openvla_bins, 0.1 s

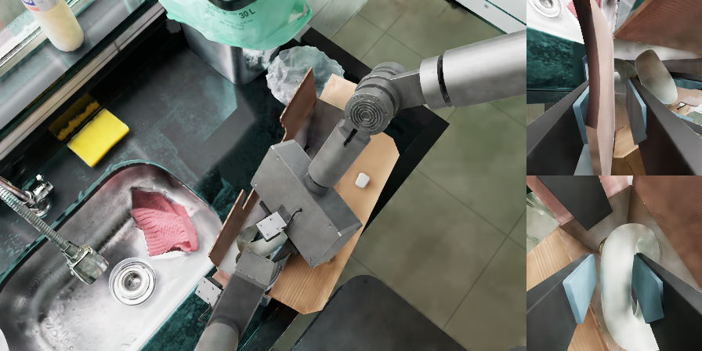R 15 103 731, -36 62 70, -55 -75 37, 34. L -29 161 713, 11 -15 98, 43 -88 -18, 26. Camera 940, 0 -33 -94

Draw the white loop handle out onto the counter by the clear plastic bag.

128 128 129 128 128 128 105 128 128 129 128 128 128 76
